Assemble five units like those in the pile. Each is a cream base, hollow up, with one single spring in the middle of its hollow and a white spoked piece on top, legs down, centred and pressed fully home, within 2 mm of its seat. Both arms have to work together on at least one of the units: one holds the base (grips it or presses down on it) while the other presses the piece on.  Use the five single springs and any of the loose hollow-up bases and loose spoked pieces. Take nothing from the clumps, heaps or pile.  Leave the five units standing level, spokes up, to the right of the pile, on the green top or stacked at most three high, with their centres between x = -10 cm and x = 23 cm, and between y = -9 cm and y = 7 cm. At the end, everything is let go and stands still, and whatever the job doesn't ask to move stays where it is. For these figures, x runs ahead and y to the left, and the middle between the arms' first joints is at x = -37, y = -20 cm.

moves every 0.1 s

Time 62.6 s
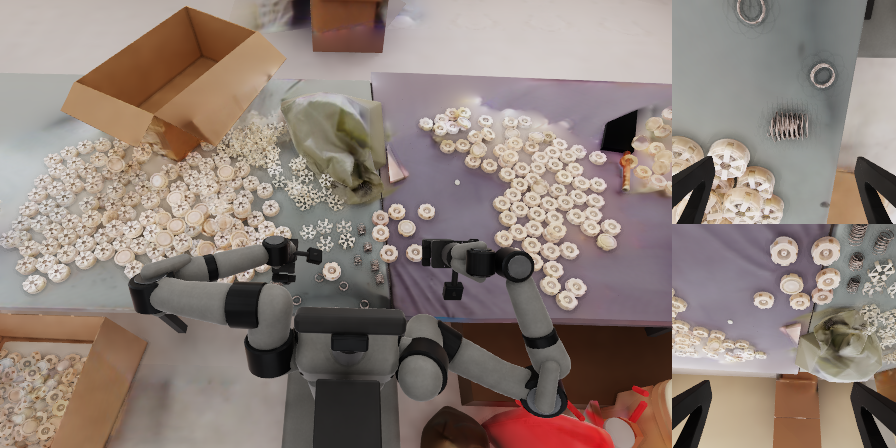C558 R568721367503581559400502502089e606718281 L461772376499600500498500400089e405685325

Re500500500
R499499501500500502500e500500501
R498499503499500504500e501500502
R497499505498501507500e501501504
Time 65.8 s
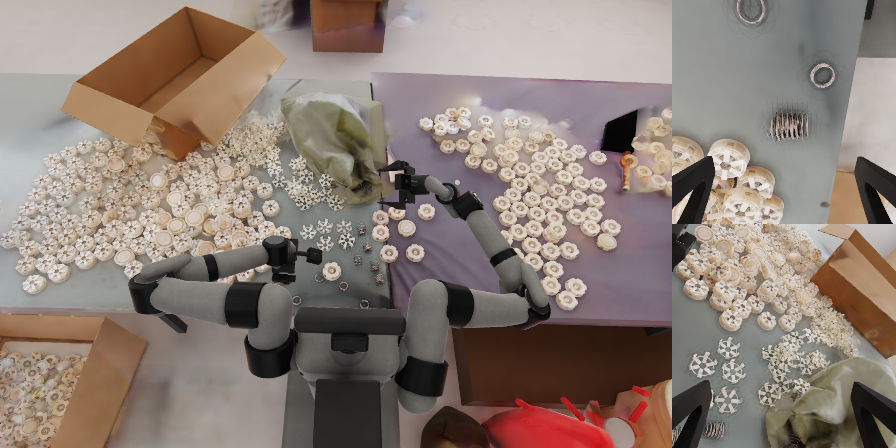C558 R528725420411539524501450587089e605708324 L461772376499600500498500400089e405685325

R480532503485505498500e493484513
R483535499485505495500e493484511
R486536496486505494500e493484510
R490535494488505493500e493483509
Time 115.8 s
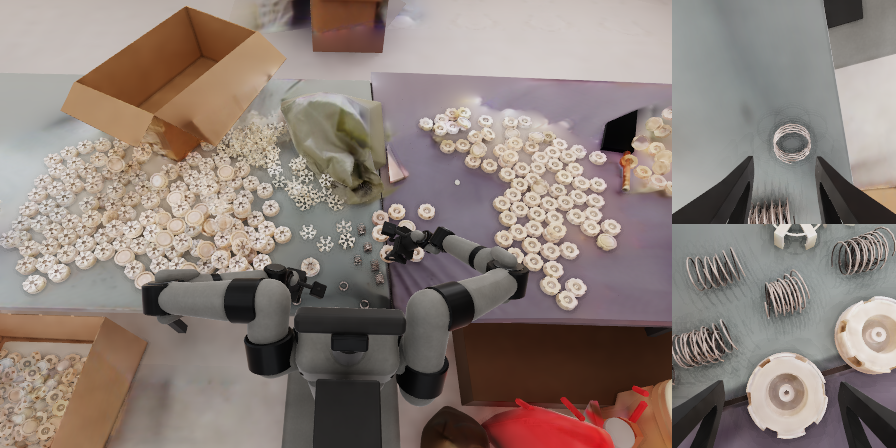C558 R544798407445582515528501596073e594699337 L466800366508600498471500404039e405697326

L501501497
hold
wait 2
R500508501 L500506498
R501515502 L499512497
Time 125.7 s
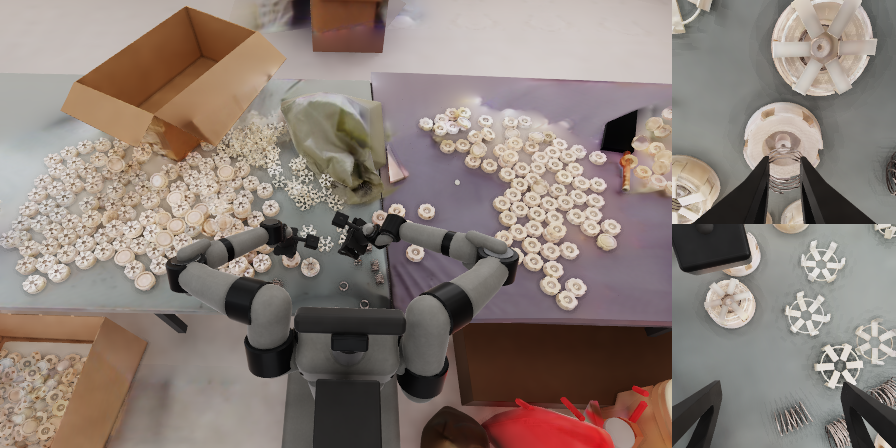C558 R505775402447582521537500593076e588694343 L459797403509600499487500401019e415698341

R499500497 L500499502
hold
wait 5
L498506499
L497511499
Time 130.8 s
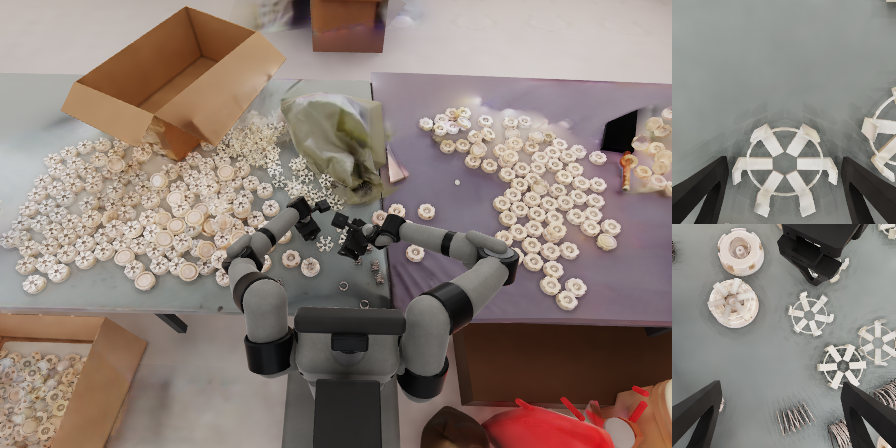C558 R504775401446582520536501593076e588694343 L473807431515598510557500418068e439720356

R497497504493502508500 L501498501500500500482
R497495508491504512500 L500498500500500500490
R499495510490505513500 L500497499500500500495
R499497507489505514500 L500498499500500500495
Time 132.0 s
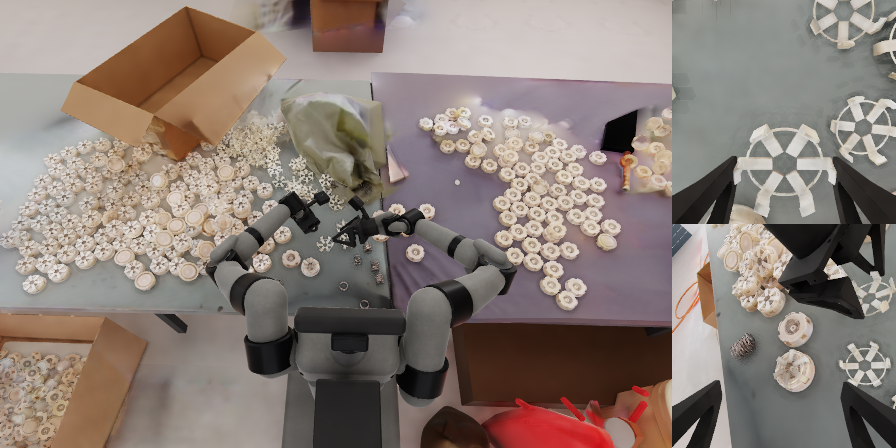C558 R499768406411545503532559574076e589705342 L476794431529594518556498417059e429718351

R496496507489505515500 L495491486506499485500
R496496507489505515500 L497490486506500484500
R496496507489505514500 L499487488507500484500
R495496506489505514500 L499488487507499484500
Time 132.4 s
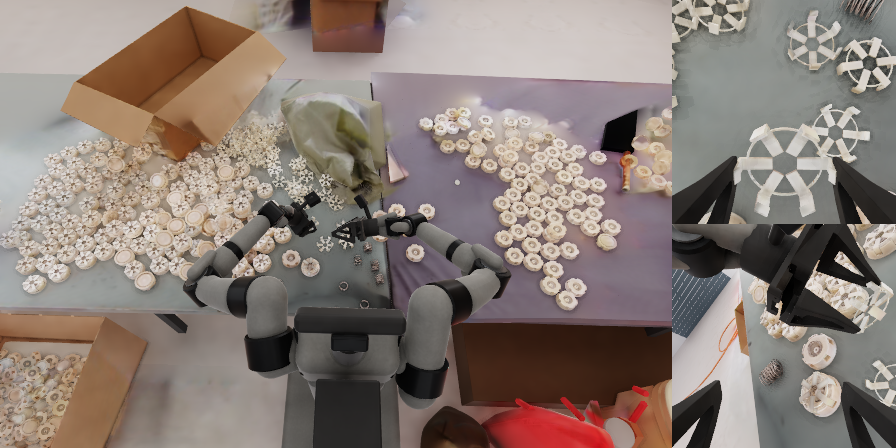C558 R497766407404528503523573564076e589710342 L476788428548584525555494417059e418720342

R495495506489504515500 L501489486507499484500
R495496506488504515500 L501490485506500484500
R496497506488505514500 L501490485506500484500
R495497504489504513500 L501489486507500484500
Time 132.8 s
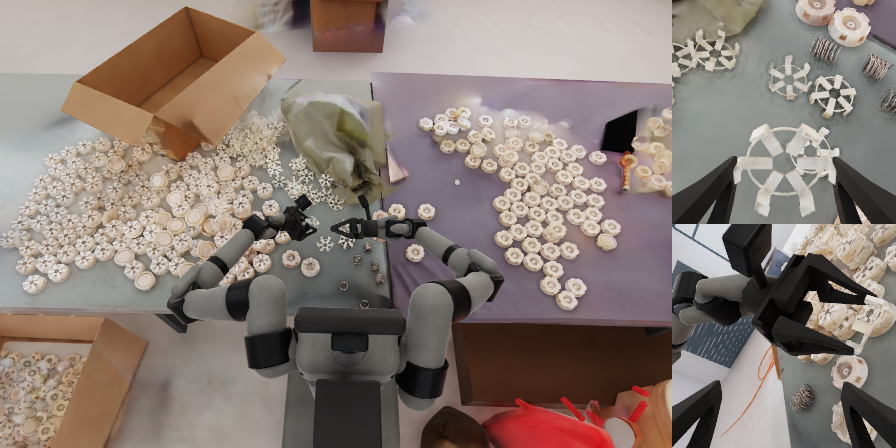C558 R495764409400506506508586550076e586717342 L478781423568565535553490416059e409722331

R496497504490504512500 L502489485507500484500
R496497505490504512500 L503490484507500484500
R496497505490504512500 L503489485507500484500
R496498504491503511500 L503489485506500484500
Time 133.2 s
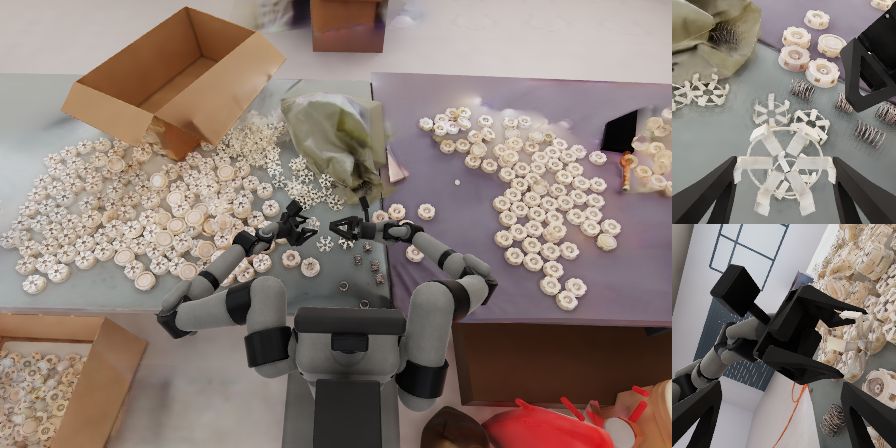C558 R493762410401491510495592539076e584722342 L479775419581543541550487415059e405723323

R496499503492503510500 L504489485506500483500
R496499503494503508500 L505488484507501483500
R495499502495503506500 L505489484507501483500
R494500500497502504500 L505488485506501483500
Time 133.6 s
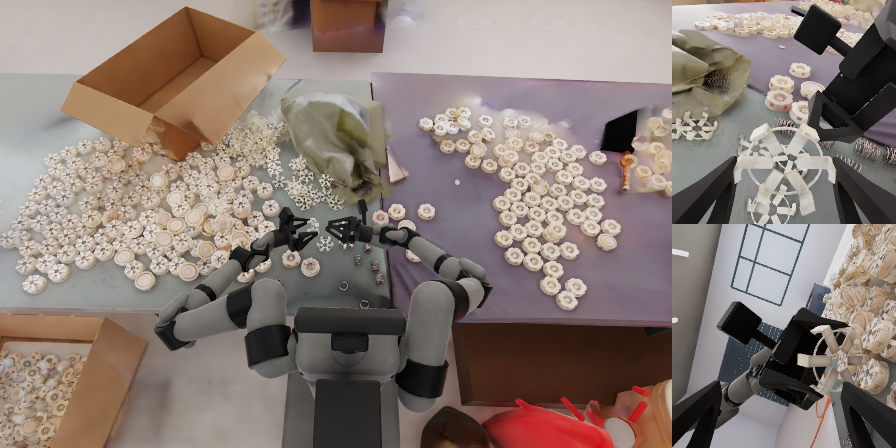C558 R491761410403482514487594532076e583725341 L480769414588518545547485413059e404726317

R493500499 L504488486507501483500
R495499500 L503494491504501490500e503513490
R495499500 L503496493503501492500
R496500501 L504493493503501491500
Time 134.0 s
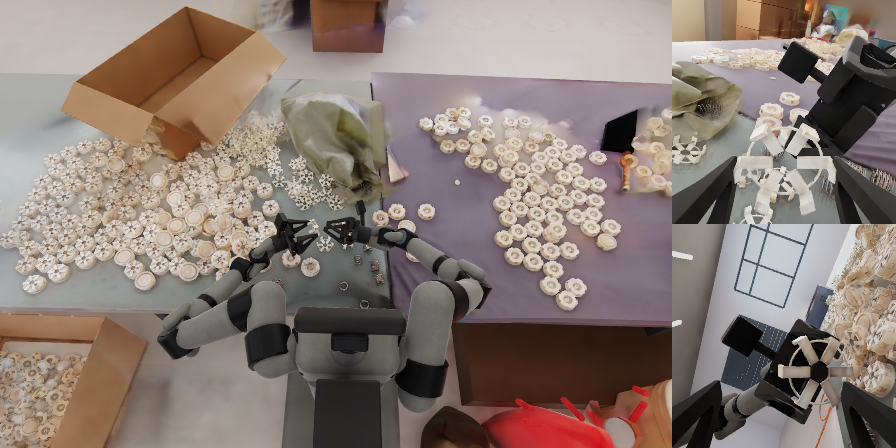C558 R489761410403481514486594532076e582726341 L481766411589502545544484412059e405731313

R496500500 L504491492504501490500
R496500500 L503495493503501492500
R498501501 L502495495502500494500
R499501501 L501496496502500495500
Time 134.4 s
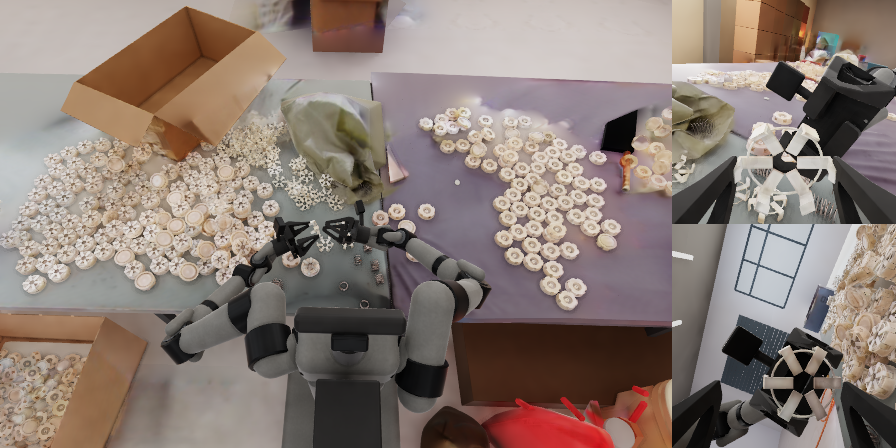C558 R489761410403480514486594532076e582726341 L482764408589491545543483411059e406734311

L501495496502501495500
L503494496502501494500
L502495496502500494500
L501497496501500496500
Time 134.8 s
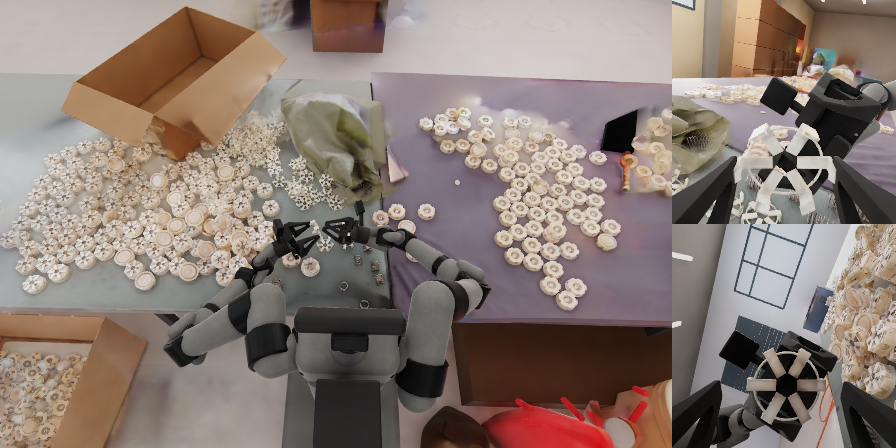C558 R489761410403480515486594532076e582726341 L482762407588484544542483411059e407736310

L501499498
hold
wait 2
R492502499499499500500
R485504498
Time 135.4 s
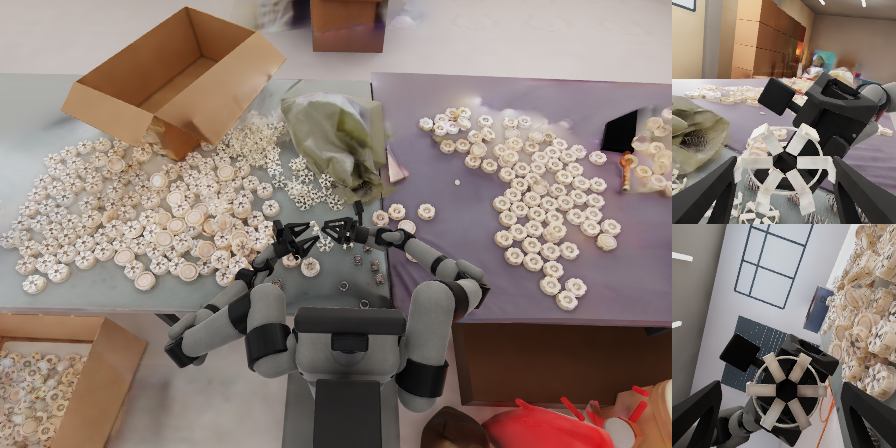C558 R488761410403480515486594532076e582727341 L482762407588483545542482411059e407736310

R482502496
R484503494499499499500
R490503495
R495500497
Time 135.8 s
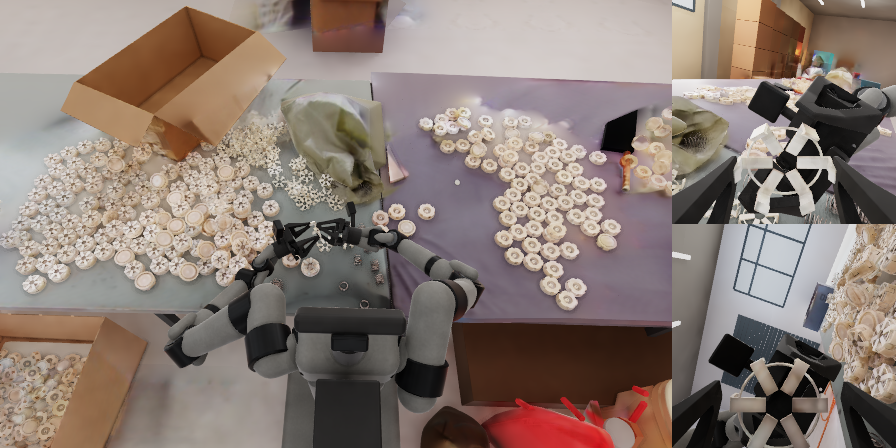C558 R482762409403481514486594531076e579728342 L482762407588483544541482411059e407736310

R499499498500500500478
R500500499500500500478
R501501499500499500487
R503501499500499500495
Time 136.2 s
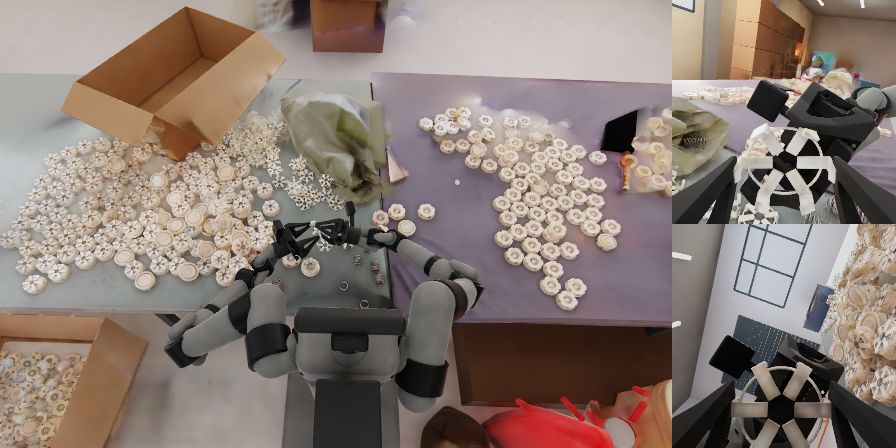C558 R481761409403481514486594531060e579728342 L482762407588483544541482411059e407736310

R503502499499500500495 L500500500500500500514
R503501500499500500495 L499500500500500500514
R502501499500499500505 L500500500500500500510
R502502499
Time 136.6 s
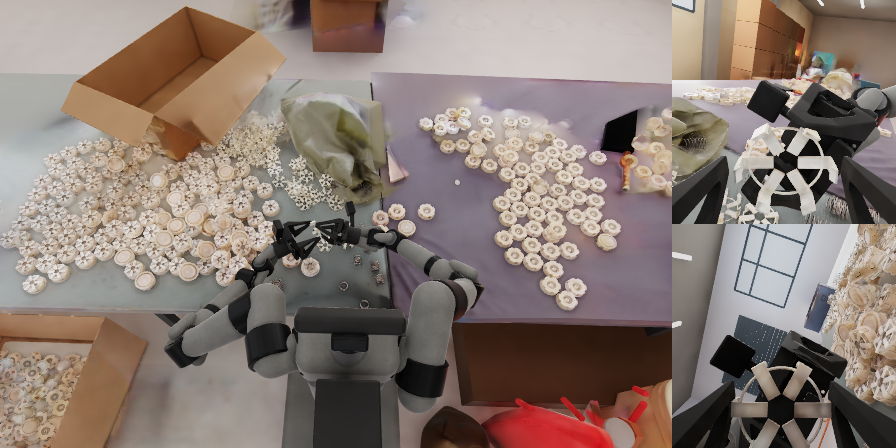C558 R481761409403481514486594531060e579728342 L482761407588483544541482411072e407736310

R502501499
R502502500
hold
hold
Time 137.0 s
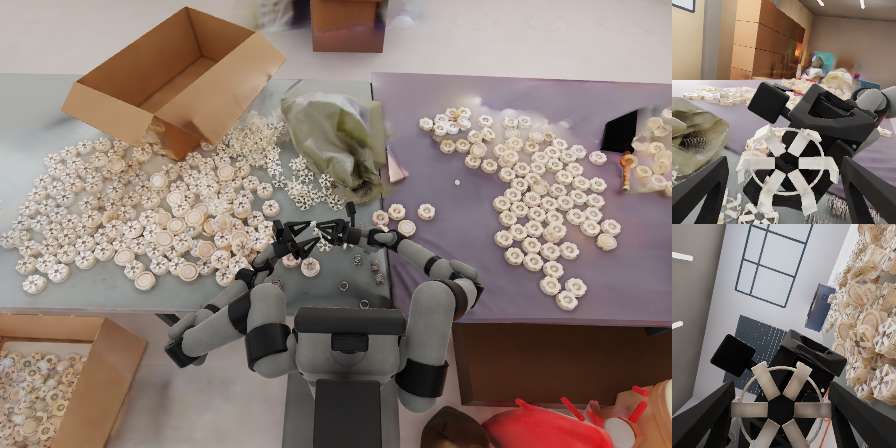C558 R482761409403480514485594530060e579728342 L482761407588483544541482411072e407736310

hold
L494500496
L488500493
R503501503501500499500 L482502492499500504500
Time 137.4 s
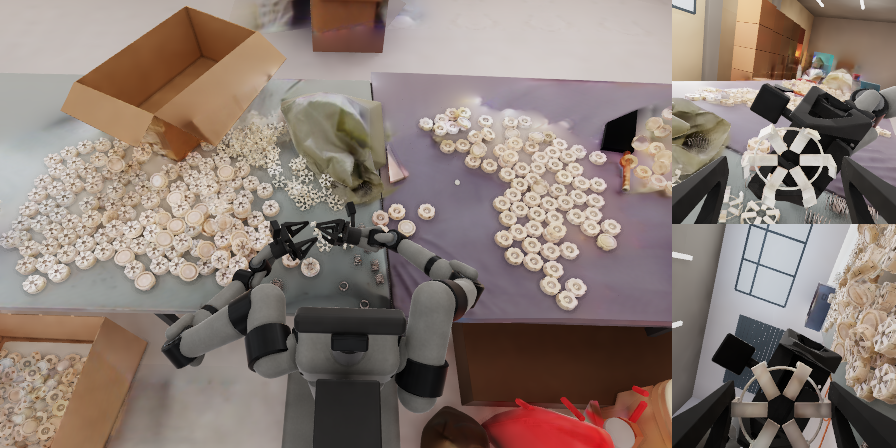C558 R482762408403481514485594530060e579728342 L479761406588483544542483411072e406734309

R505503505502500498500 L481504492499502508500
R499508503506498493500 L480503497499504513495
R492510499510496489500 L479503502498505517495
R486508498512496488500 L479504506497506519489
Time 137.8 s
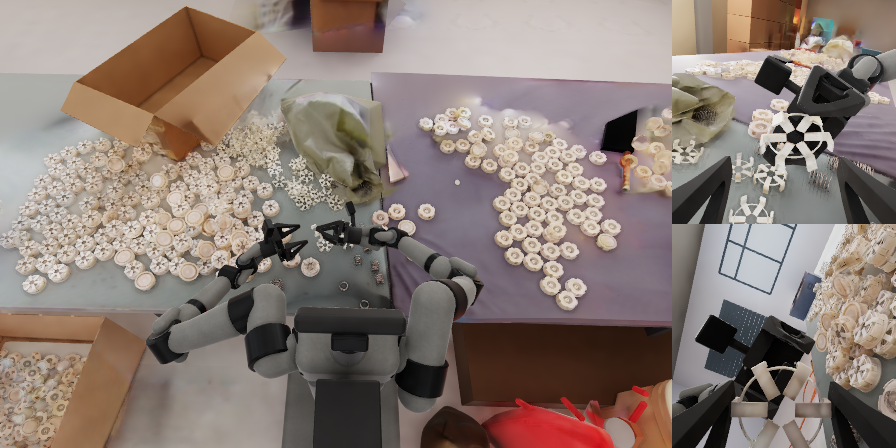C558 R481766408401490509494592538060e578727344 L472764405592500540540487409065e401725310

R485508497512496487500 L479503509499506519492
R486508497512496486500 L480504511499506519487
R485506498513496487500 L480507511498506519492
R483503497513495488500 L481504513498506519487
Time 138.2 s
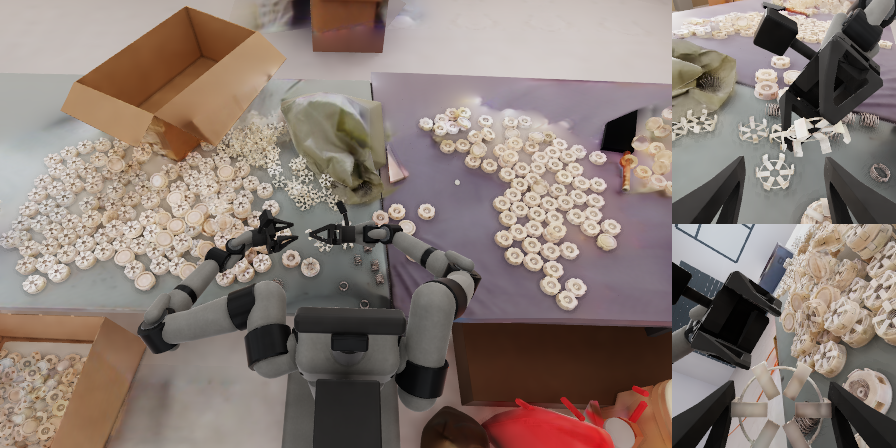C558 R477771407400509503509585551060e576723347 L465766409592525531533495406048e399717314

R483504496513495488500 L482502515498505518492
R485505497513495487500 L483502515498505518492
R485505498513495487500 L484502514499506518500
R484505497513495488500 L485503513499506518500
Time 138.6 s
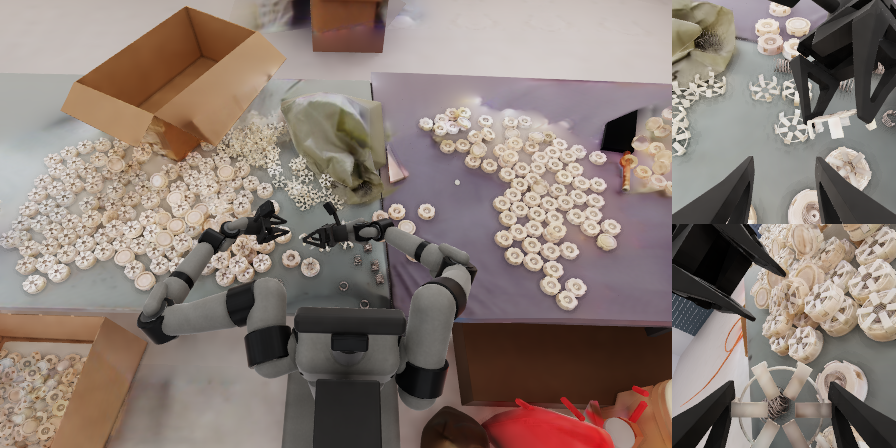C558 R472775406404528499521573565060e573720350 L458768414584549523527500404039e400713319

R484505496513495488500 L485504513498506517500
R484506496513495488500 L485504513498506517500
R484505496513495488500 L485506512498505517500
R485506497513495488500 L486505513498505517500
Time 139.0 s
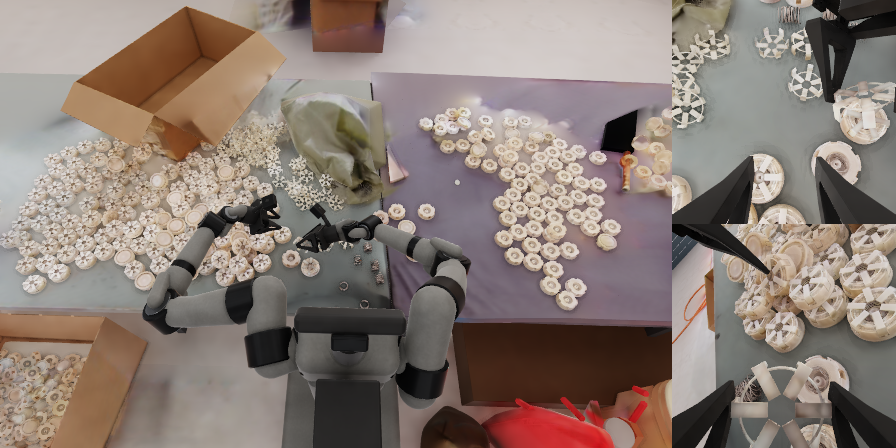C558 R468780405411545499528557578060e569717352 L451771419570569516519504402039e402713324

R487508498512495488500 L486505513498506517500
R487508497512495487500 L486504513498506517500
R487509498512496487500 L486504513498506517500
R488509499513496487500 L486504513497506518500
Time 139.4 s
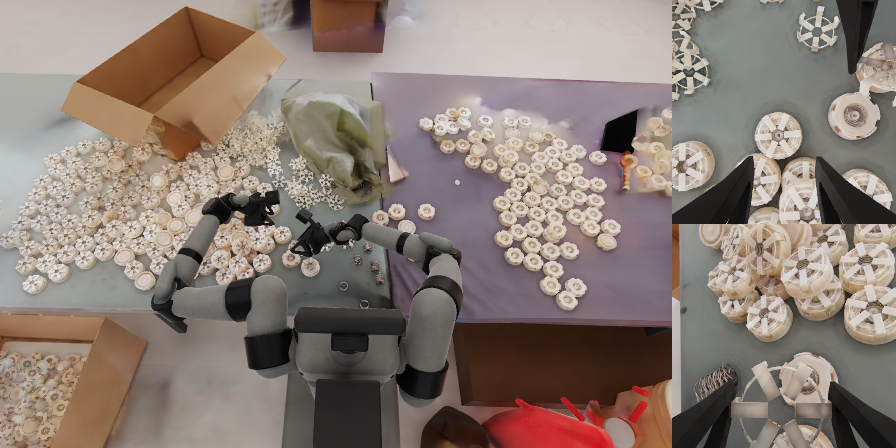C558 R463784403421561502531538587060e563714355 L444773424552585509509505401039e405712331

R488510499513495487500 L486504513497506518500
R489510499512495487500 L488502512498505516500
R489510499512496487500 L488502512499505515500
R490510499513496487500 L489503510498505514500
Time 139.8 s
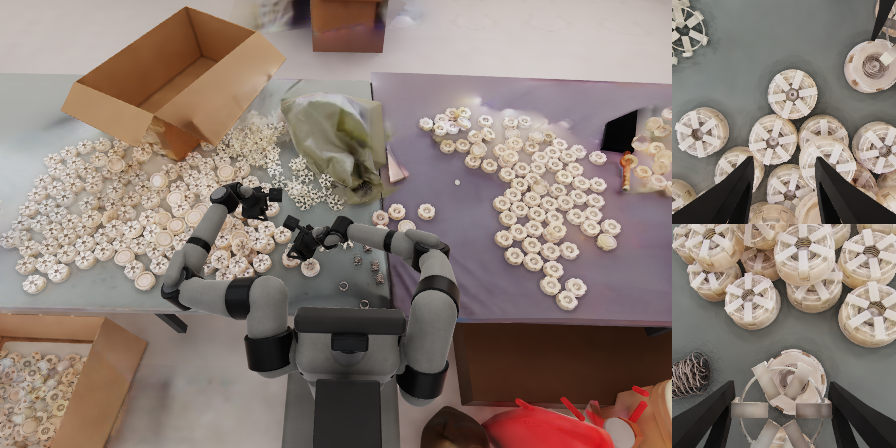C558 R460788403432573507531520593060e557713357 L439774429533594505503504400039e409711336

R490510498513495487500 L491504509498505512500
R493505500508497492500 L497502505499503507500
R494504500505498496500 L497501503499502505500
R497507501504499496500 L495502503499502506500e505491507
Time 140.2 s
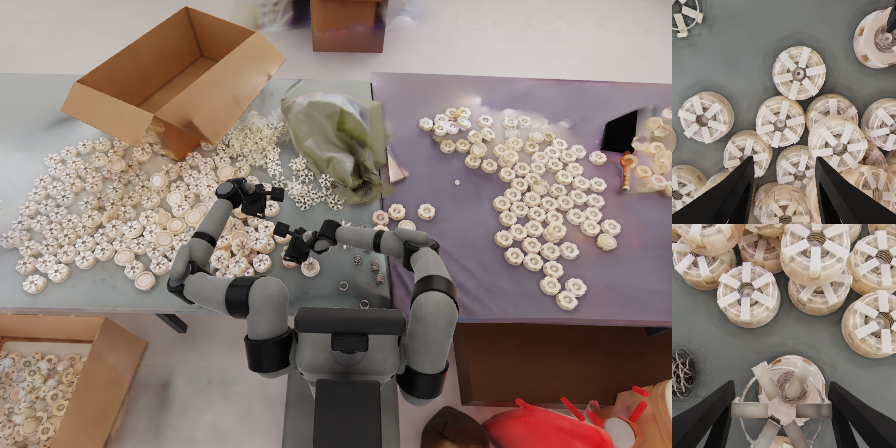C558 R457792402441580512527505596060e551712358 L436776431521598502498502400039e412710340

R500510500504499495500 L494503504499502506500e506490508
R498507499504499497500 L497500505500503505500
R496504499 L497498506501502505500
R497505500 L497501503500502504500
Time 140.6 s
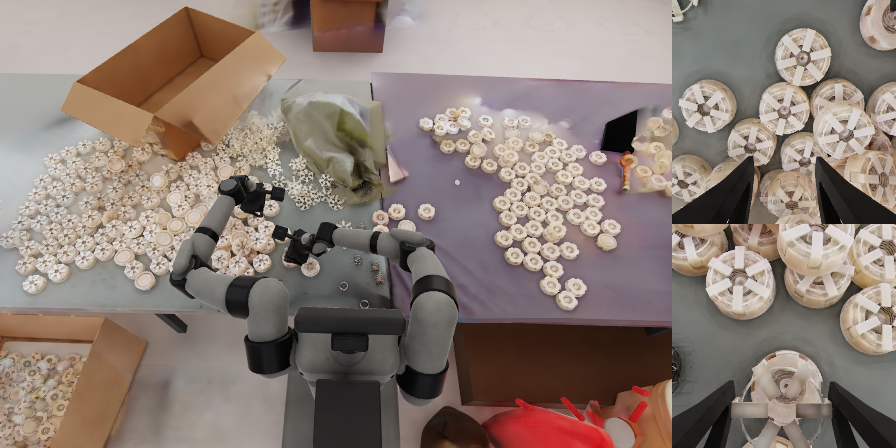C558 R457794402445582515526500596059e549712359 L434776433514599501496502400039e414708343

R498506500 L496504502499502504500
R498506499 L495504502499502505500
R497504499 L498502502499502504500
R497502500 Le503493504
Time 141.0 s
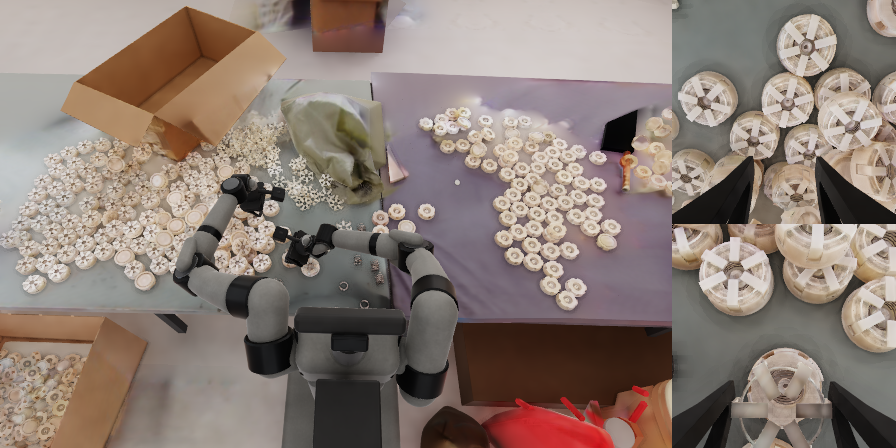C558 R457796402445582515527500596059e548713358 L433777434510600500494500400039e416708344

R497500499 Le502493502
R497499499
R497499499 L500499502
R497499499
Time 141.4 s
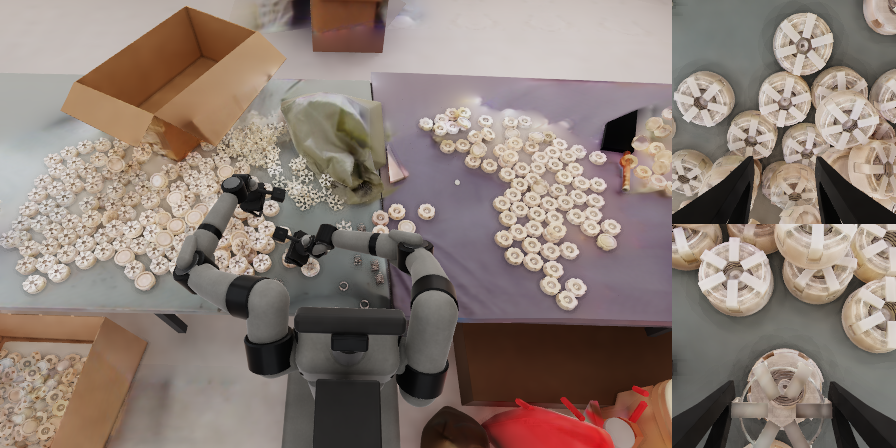C558 R457797402445582515527500596059e548713358 L433777434509600499493500400039e416706345

R498500499
hold
hold
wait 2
R497503503
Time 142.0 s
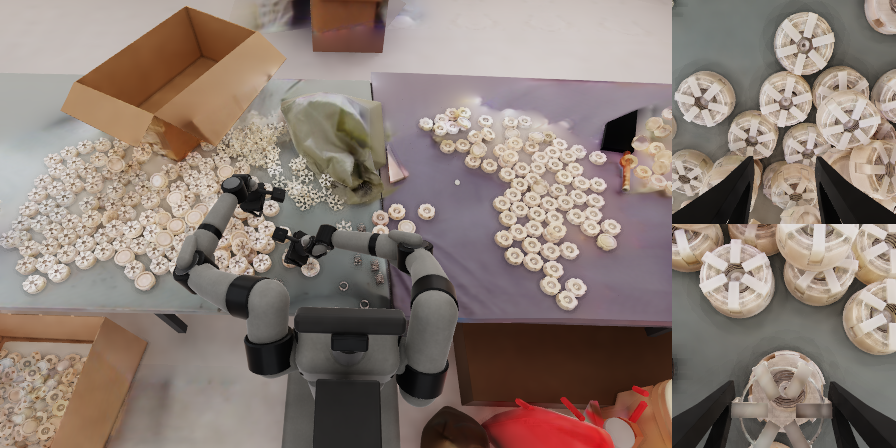C558 R457797403445582516527499596059e547714358 L432777434509600499493500400039e416706345

R494508507
R496510505
R498510501
R499506500
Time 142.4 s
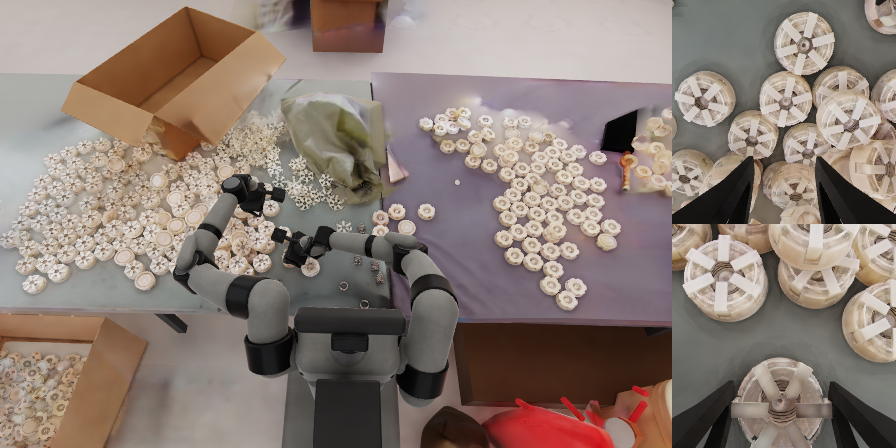C558 R456800404445582516527499596059e545716358 L432777434509600500493500400039e416706345

R500504501
R500503501
R500503501
R501504500
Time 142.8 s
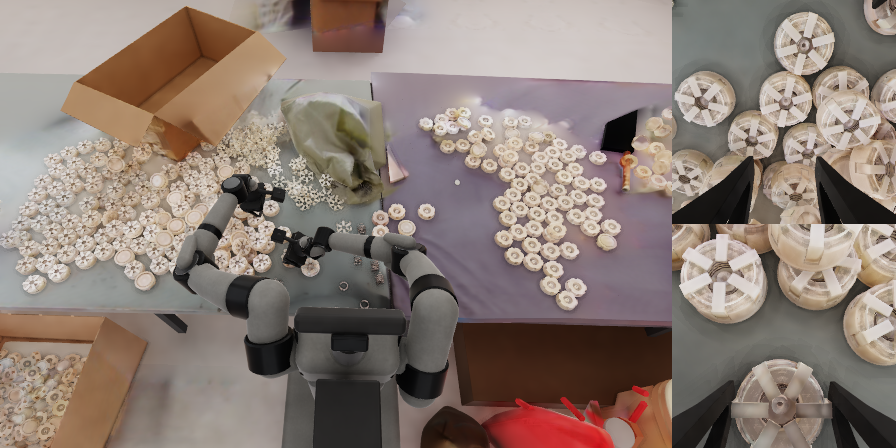C558 R455801404445582517526498596059e544716358 L433777434509600499493500400039e416706345

R502505500
R504508500
R505510499
R506512498
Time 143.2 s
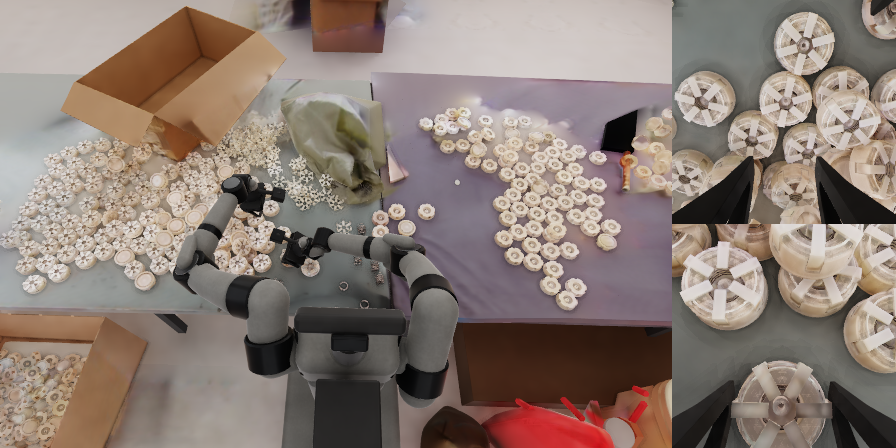C558 R454801405443581517526498597060e543717358 L433777434509600499493500400039e416706345

R508514498
R508514497497501498500
R508511498497501498500
R506506499
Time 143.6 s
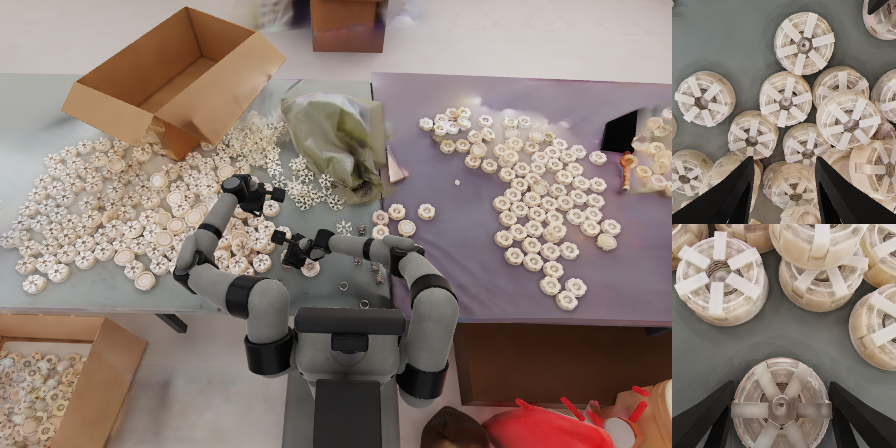C558 R454803404443581517526499596060e543718357 L433777434509600499493500400039e416706345

R507506499
R507501500
R507496501
R506493502
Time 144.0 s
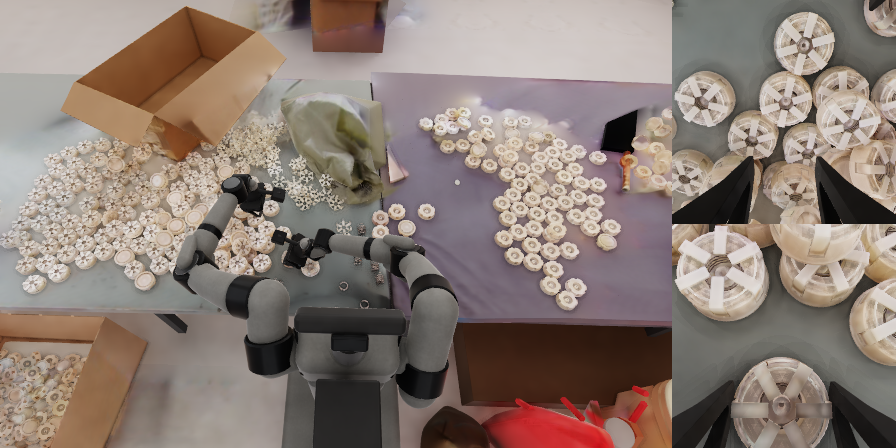C558 R455803404445582516526499596060e544717357 L433777434509600499493500400039e416706345

R503490503
R500492502
R499494501
R498496501
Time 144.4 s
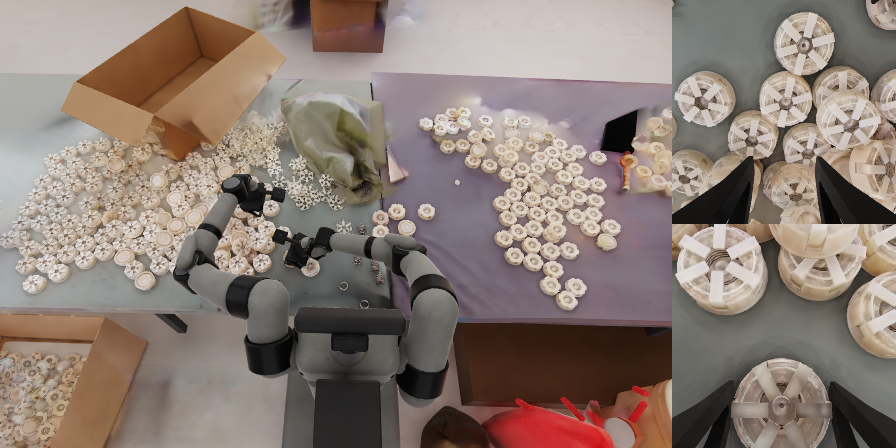C558 R456803404446583515526500596060e544717358 L433777434509600499493500400039e416706345

R498496501
R498496501
R498496501
R498496501
R499497500
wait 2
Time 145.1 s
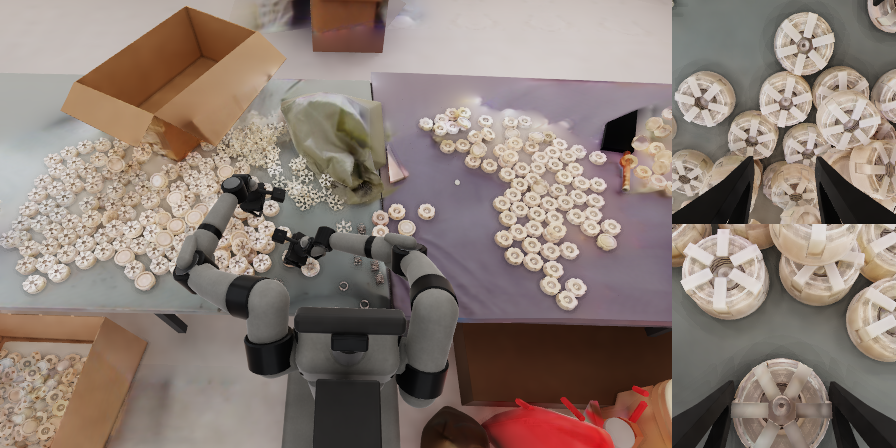C558 R456801404445582515526500596060e544716358 L433777434509600499493500400039e416706345

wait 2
R499504498
R498508494
R499507496
R499505498
R500502500501500500514
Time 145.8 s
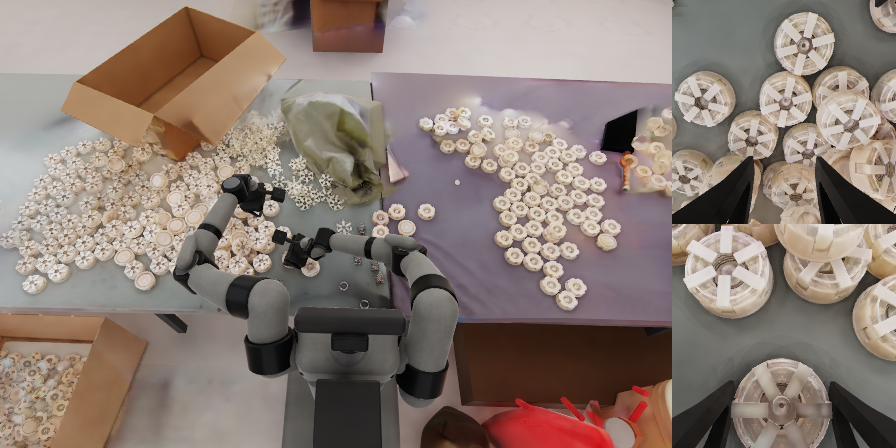C558 R455802403445582514527501596061e544717358 L433777434509600499493500400039e416706345

R500502500501500499510
R500502500501500500507 Le501493501
R501502501 Le501492501
R502494501 L500498501
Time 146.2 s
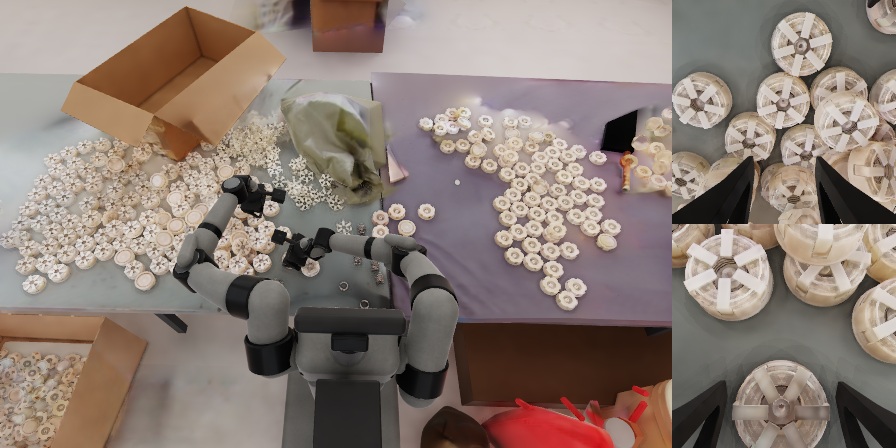C558 R455802403444582515527500596070e545717358 L433777433509600499493500400039e416705345

R502485502 L500497502
R513479505500502500500
R524476512501505500500
R526484513501505499500
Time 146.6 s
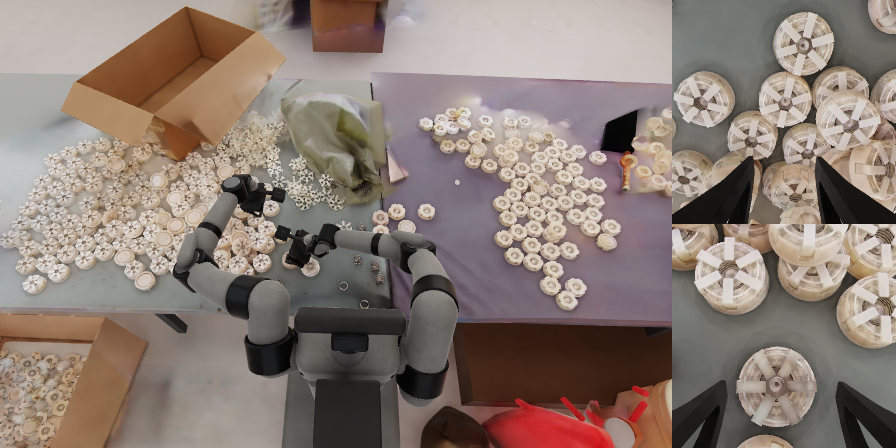C558 R460796404445582517529500596070e550713358 L433777434509600500493500400039e416705345

R529492516501507499500 L504500496
R530494515501509501500 L507503492500501500500
R533493516501510502500 L509505489500502500500
R538496518501510501500 L512505485499502500500
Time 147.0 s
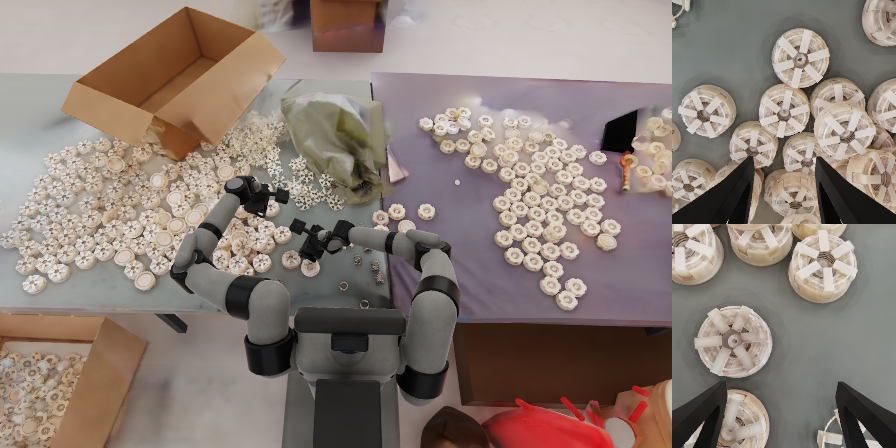C558 R473794409447582523540499592070e559712357 L437776432510600501491502400039e415704344

R537497518501510501500 L518507480499502501500
R534496517502510502500 L522509478499502501500
R534495516502510502505 L524508477499502500500
R535496515501510502505 L524508475499502500500e495492493
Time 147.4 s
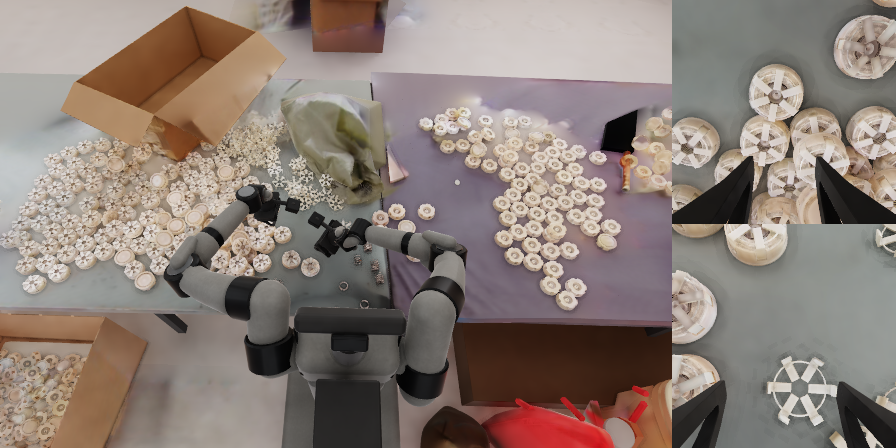C558 R487794415450581532552498586072e567710354 L446778424509600500487501401039e413702341

R536497516501510501500 L525508474499502500500e496493494
R521497511501506501500 L514504484
R520497510501506501500 L514500488500501501500
R524495512501508502500 L518504483500501501500
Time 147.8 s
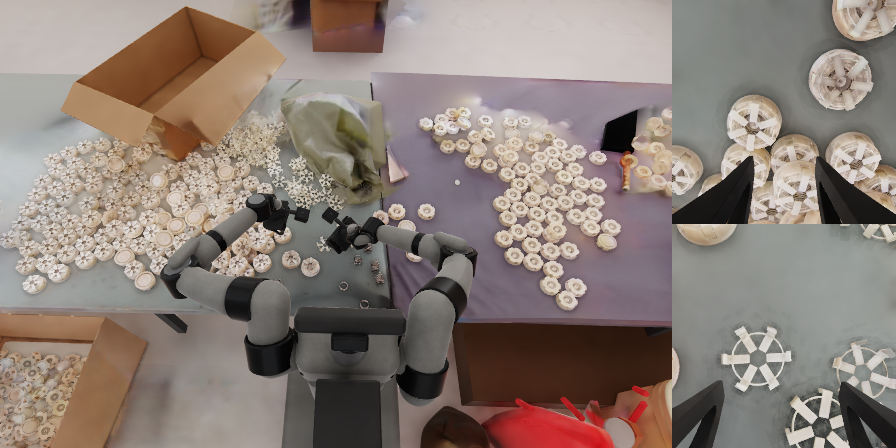C558 R497793419453580538560497580073e573709352 L454780417509600499486501401039e412701340

R533495516502510502500 L528506476500503500500
R526498512501507501500 L517504485
R522499509501506502500 L515504486499501501500
R524497512501507502500 L518506483499501501500
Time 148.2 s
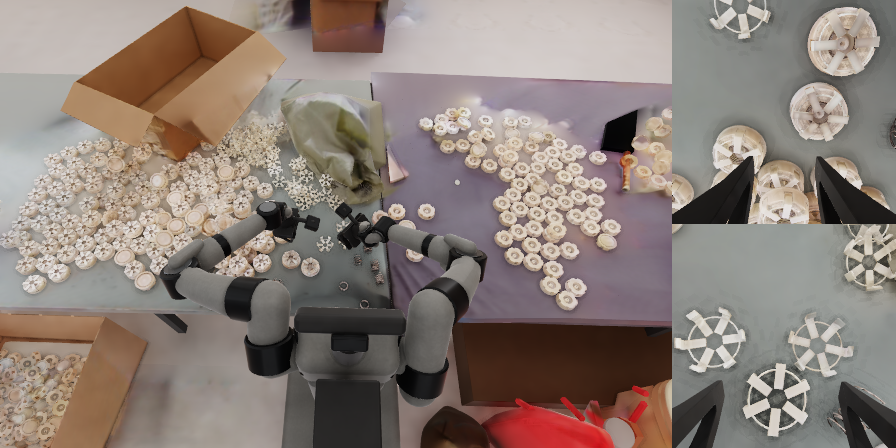C558 R507793423456579543566497575073e577709350 L461781411509600499484501401039e412701339

R534497516501509502500 L529506477499503500500
R528498512501507501500 L522503485
R527499512501508501500 L520503486500502500500
R530499513501509501500 L523504483501502501500
